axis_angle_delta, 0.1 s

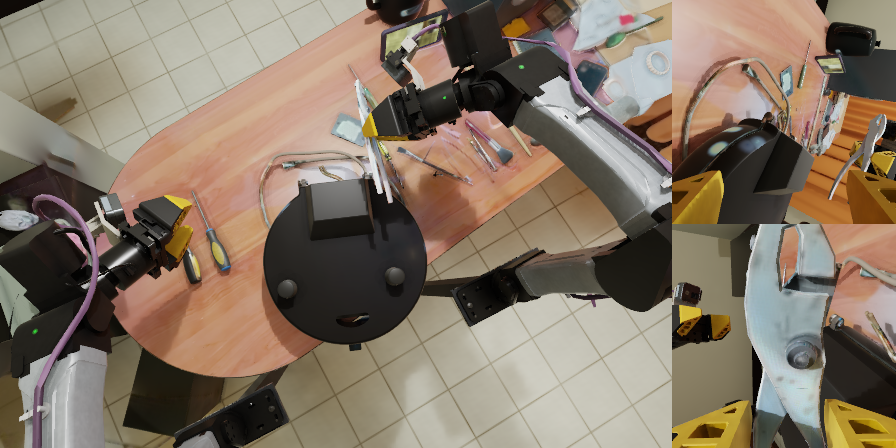R 346 -155 236, 23 85 -48, 6 -50 -86, 33. L 355 178 214, 41 -76 -51, 27 -43 86, 61. Camera 148 10 775, 16 -8 -98, -44 -90 0

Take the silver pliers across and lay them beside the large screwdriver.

right position: -1.3 3.4 4.2; rotation: 0.93 -0.28 0.25 11.7; gripper: 0.0
left position: 0.2 -2.6 3.2; rotation: -0.85 -0.39 -0.36 11.3; gripper: 6.1
